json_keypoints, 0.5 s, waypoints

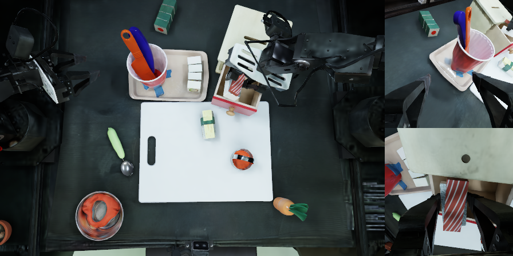R 101 -95 107, 11 34 -93, -31 -88 -36, 36. L 131 259 135, 47 -76 -44, -69 -63 35, 60. Camera -99 17 713, 14 0 -99, -1 -100 0
{"right": {"points": [88.4, -135.8, 219.1, 109.9, -70.2, 117.0, 92.4, -119.9, 97.0]}, "left": {"points": [74.3, 350.1, 187.9, 102.8, 233.2, 148.7, 158.4, 283.9, 120.3]}}

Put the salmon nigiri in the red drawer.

{"right": {"points": [93.8, -130.1, 157.2, 113.3, -75.8, 50.1, 101.2, -111.6, 37.1]}, "left": {"points": [74.2, 350.1, 187.8, 102.8, 233.1, 148.8, 158.4, 283.9, 120.4]}}
